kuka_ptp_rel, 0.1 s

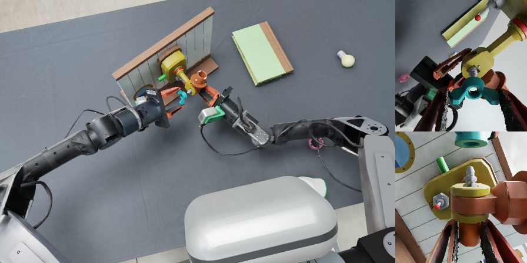R joints 3 148 -71 -145 -47 42, 520 -36 174, 81 58 9, 18 -39 91, 17. L joints -25 137 -68 28 19 -148, 486 37 215, 36 -83 -42, 77 0 64, 43. Camera 164 69 1029, 26 -7 -96, -25 -97 0

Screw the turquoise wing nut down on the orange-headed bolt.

R: GRIP(0.0)
L: PTP_REL {A1 0.08, A2 0.19, A3 -0.71, A4 -0.51, A5 -0.28, A6 0.19}
L: GRIP(22.1)
